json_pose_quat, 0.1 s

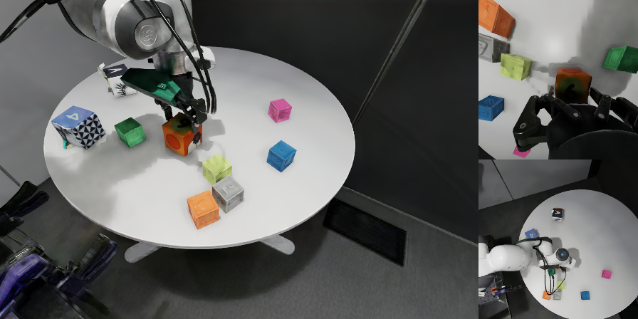R 610 -67 74, -1 0 -100, 2 100 0, 88. Camera 242 -422 497, 61 29 -74, 49 -87 7
{"arm": {"position": [0.610, -0.067, 0.074], "rotation": [0.006, -0.008, -1.000, -0.002], "gripper": 0.088}}

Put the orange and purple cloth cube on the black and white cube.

{"arm": {"position": [0.612, -0.067, 0.063], "rotation": [0.003, -0.012, -1.000, 0.000]}}
